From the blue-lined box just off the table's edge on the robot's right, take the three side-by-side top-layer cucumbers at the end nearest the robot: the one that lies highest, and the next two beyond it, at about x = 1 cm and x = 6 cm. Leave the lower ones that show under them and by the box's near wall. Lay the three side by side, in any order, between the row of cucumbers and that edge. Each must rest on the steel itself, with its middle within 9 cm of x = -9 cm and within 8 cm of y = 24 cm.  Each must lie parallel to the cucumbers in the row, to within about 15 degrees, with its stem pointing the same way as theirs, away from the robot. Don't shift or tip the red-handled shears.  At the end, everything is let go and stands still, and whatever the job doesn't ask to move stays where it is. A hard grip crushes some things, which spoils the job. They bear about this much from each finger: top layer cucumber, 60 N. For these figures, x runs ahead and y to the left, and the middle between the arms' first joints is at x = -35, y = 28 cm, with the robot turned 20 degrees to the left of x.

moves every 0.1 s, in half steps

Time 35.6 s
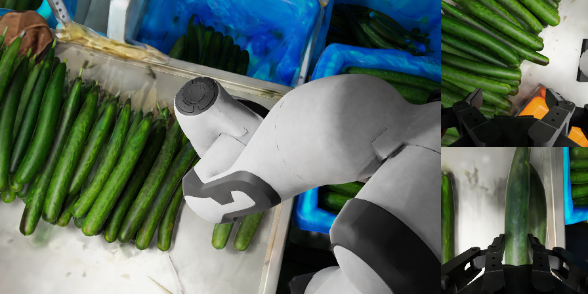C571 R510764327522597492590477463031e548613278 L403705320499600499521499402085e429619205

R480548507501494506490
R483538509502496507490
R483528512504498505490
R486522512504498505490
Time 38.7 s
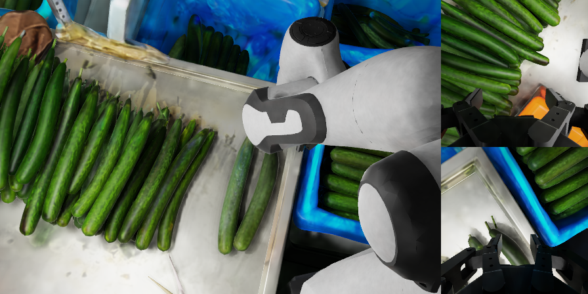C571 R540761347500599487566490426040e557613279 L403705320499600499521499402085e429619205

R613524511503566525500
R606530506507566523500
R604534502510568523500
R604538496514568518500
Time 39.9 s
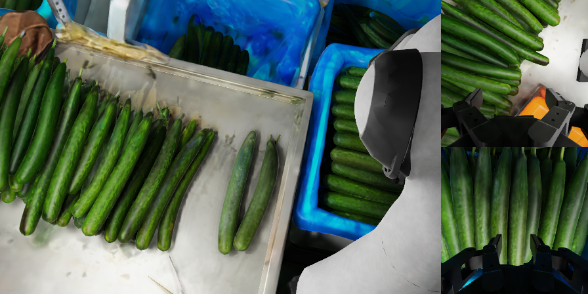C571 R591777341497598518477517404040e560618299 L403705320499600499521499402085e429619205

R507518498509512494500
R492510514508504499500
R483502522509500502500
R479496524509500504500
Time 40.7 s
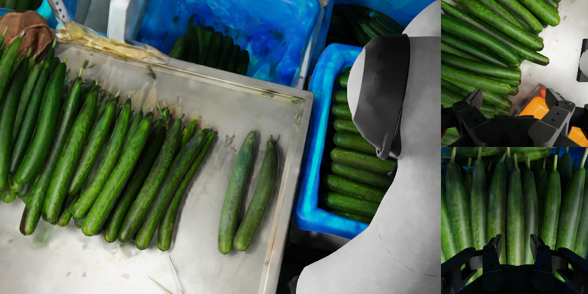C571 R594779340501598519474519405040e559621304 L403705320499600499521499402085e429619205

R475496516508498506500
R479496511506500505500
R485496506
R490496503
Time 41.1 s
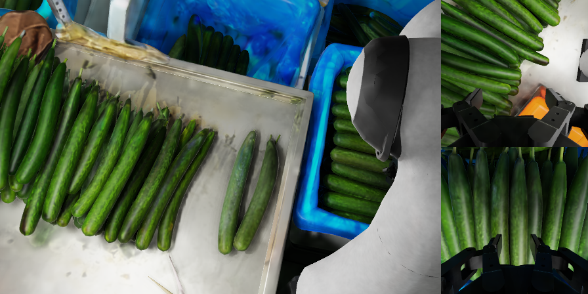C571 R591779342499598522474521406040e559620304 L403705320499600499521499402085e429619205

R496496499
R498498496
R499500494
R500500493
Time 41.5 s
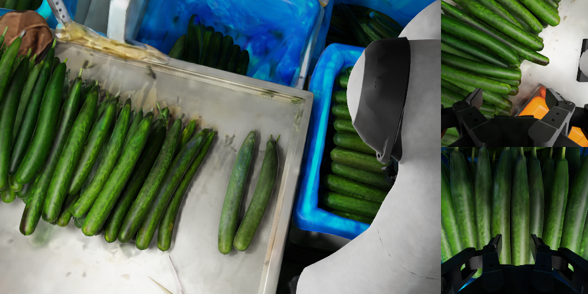C571 R591778342499598522474521406040e559620303 L403705320499600499521499402085e429619205

R499500494
hold
hold
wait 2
R503506500503500500506
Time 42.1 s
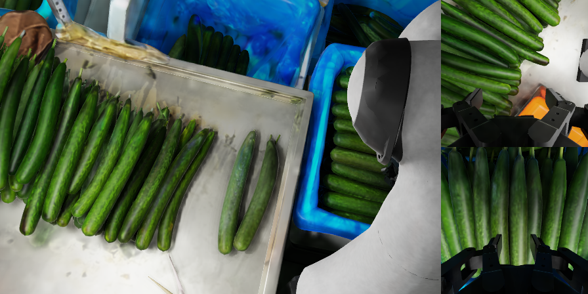C571 R591778342499598522474521406040e559620303 L403705320499600499521499402085e429619205

R503512500505502496506
R503524500508502493500
R506534502508502493500
R509546504506500492500
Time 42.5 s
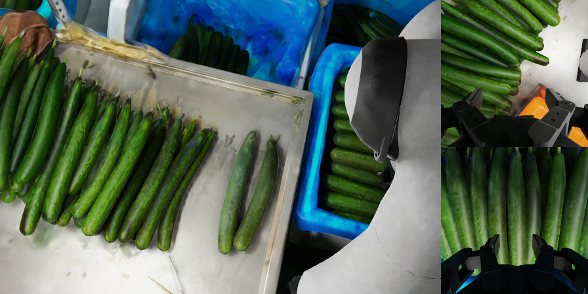C571 R589779341500596527472525407046e558620303 L403705320499600499521499402085e429619205

R514554505503500492500
R516556505499500492500
R516556505496498492500
R516550505495498494500
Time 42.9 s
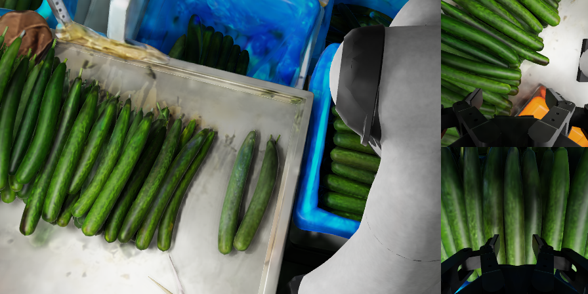C571 R589784341501596529472529408046e556624310 L403705320499600499521499402085e429619205

R516544505496498495500
R516536505
R515532504
R515526504
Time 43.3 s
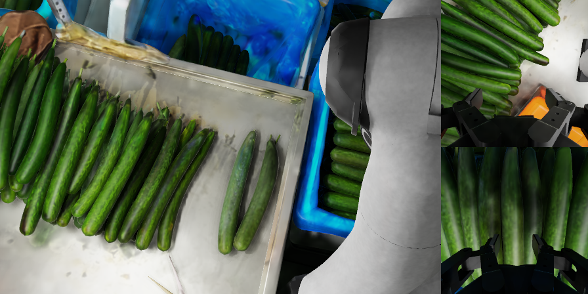C571 R589788341502596529472528408046e554627314 L403705320499600499521499402085e429619205

R513522503
R513520503
R512518501
R510516503
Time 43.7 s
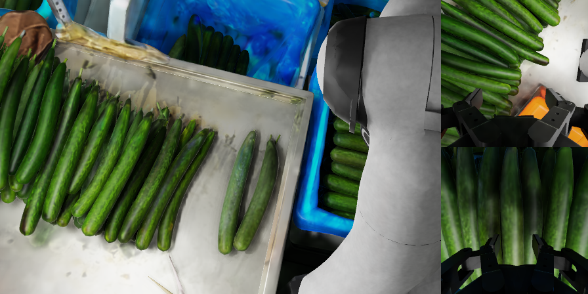C571 R590789341502596529472528408046e553628315 L403705320499600499521499402085e429619205

R510516503
R509514502
R507512500
R504508501
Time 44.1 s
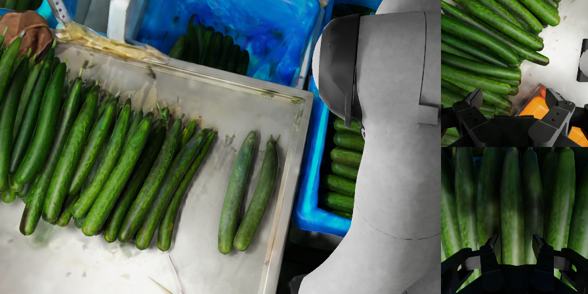C571 R591791341503596528473528408046e552629318 L403705320499600499521499402085e429619205

R502504501
hold
hold
hold
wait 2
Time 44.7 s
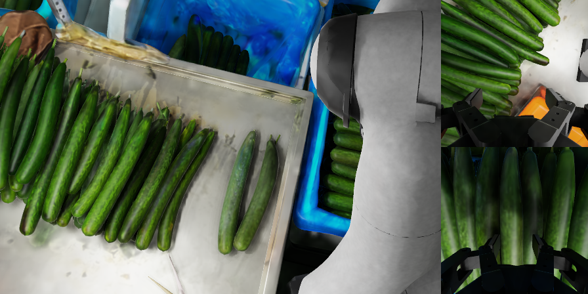C571 R591791341503596528473528408046e552630318 L403705320499600499521499402085e429619205

R500500503500502500460
R502498504500502500460
R500500503500500500460
R498502493497500500467
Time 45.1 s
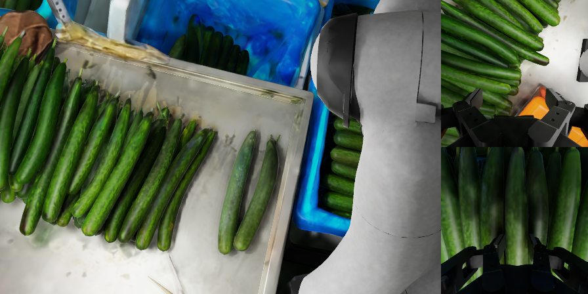C571 R591791343504596529473529408032e552630318 L403705320499600499521499402085e429619205

R498502493497500500467
R498502493497500500468
R498504496497500500469
R498504496497500500469
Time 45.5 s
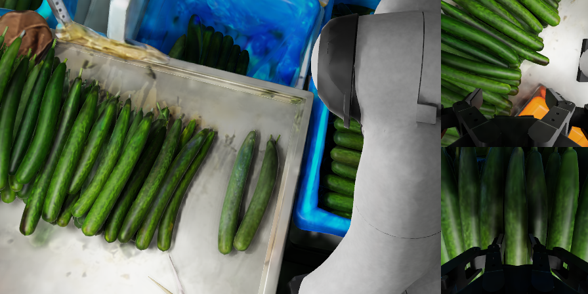C571 R591790343504596529473529408031e552629318 L403705320499600499521499402085e429619205

R498504496497500500469
R498504496
R498504496
R498504496
R498496496
R498488496496500502490
R496462502495498504490
R495438506492498507490
R482404524493492510490
R471376541496488512490
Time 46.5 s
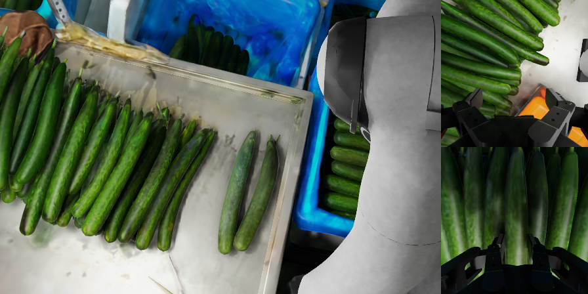C571 R590786344500597523476523406031e554626314 L403705320499600499521499402085e429619205

R455370549503476512490
R441372548506468512490
R426386537507454510490
R417402522504446508490
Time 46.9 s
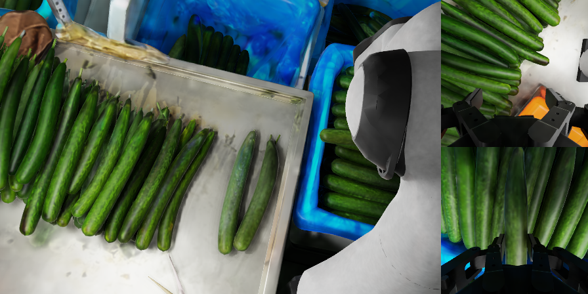C571 R584775352491597521490520403031e558619300 L403705320499600499521499402085e429619205

R408420505502438504490
R400432496499434504490
R394442487497432500490
R392446483497432498490
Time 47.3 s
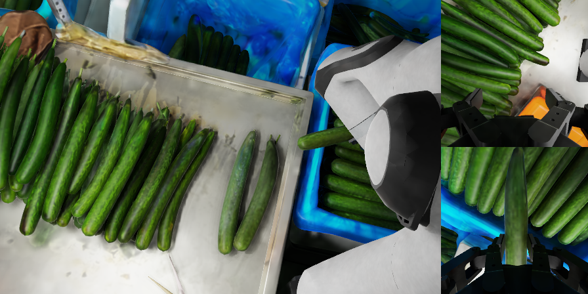C571 R567767354482598511529516406031e560614286 L403705320499600499521499402085e429619205

R384448477495432494490
R378450472494430491490
R365450462494432485490
R358450455495432481490
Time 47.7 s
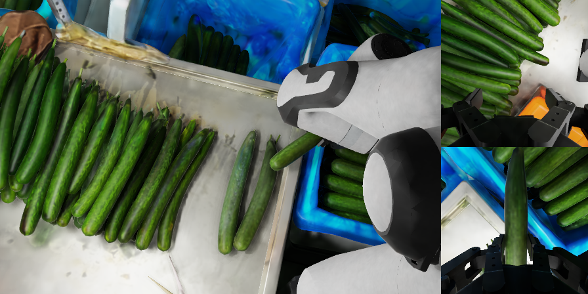C571 R547764350483599497562508422031e558613280 L403705320499600499521499402085e429619205

R352452447495436476490
R346454445497440475490
R344456444499446472490
R344460447500450470490
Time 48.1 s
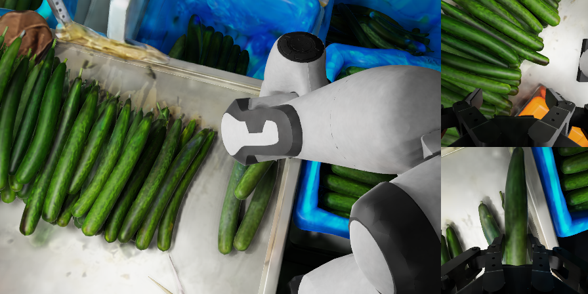C571 R522760339497599487584495446031e553612274 L403705320499600499521499402085e429619205

R352468450502456471490
R360478453503460472490
R382500463505468476490
R402520470506474479490
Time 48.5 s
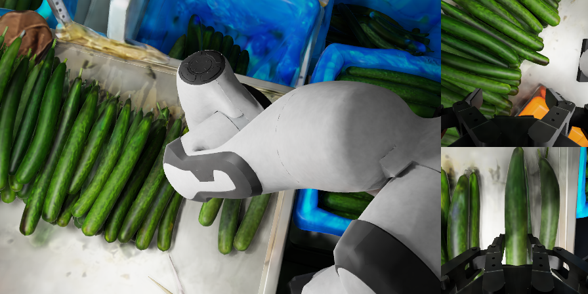C571 R501758329512598486592484465031e547613275 L403705320499600499521499402085e429619205

R435542483505484484490
R458554493506490489490
R478556506505496494490
R485552513508498499490
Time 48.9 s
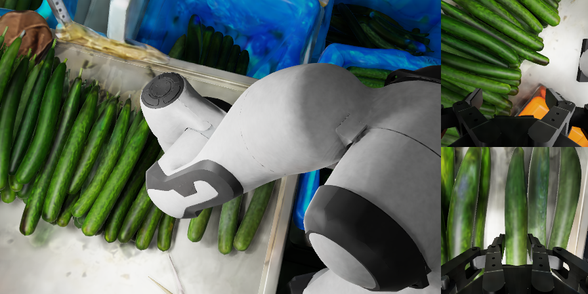C571 R495766324519597485593477472031e541616284 L403705320499600499521499402085e429619205

R488540519510500500490
R491530521512500501490
R493520525510500503490
R493514525512500504490
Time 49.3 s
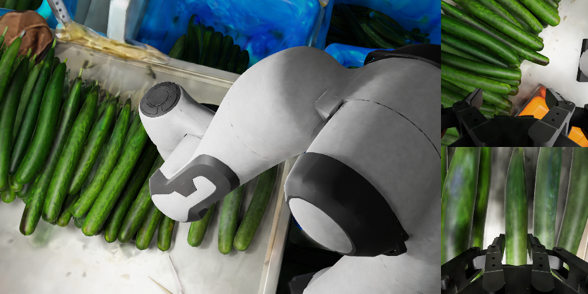C571 R494773324520597484593476473031e538618291 L403705320499600499521499402085e429619205

R493508525512500504490
R493504525512500504490
R495500524513500503490
R495500524512500504490
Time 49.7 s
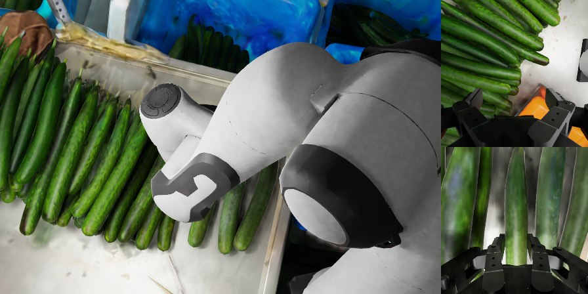C571 R494774324520597485593476473031e537619293 L403705320499600499521499402085e429619205

R495500524512500504490
R495500524512500504490
R495500524512500504490
R493500522512502504490
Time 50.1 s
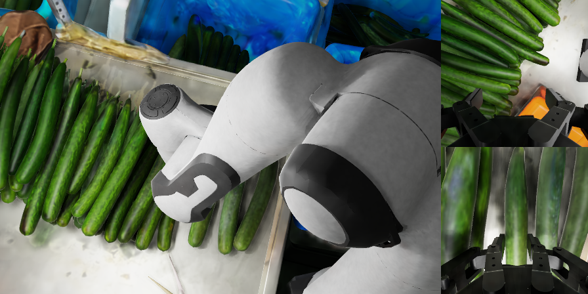C571 R494774324520597485593476472031e537619293 L403705320499600499521499402085e429619205

R493498522512502504490
R495498519509500504490
R497498513505500504490
R501498506
